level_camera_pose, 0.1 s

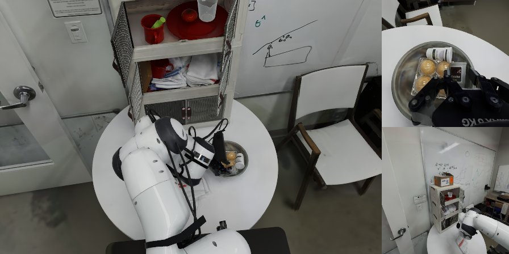R 165 1292 658, 67 74 4, 7 -1 -100, 45. Camera 1389, 0 83 56, 100 0 0
R541823415567574504507499400045

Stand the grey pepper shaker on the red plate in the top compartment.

R542828415566575504506499400045
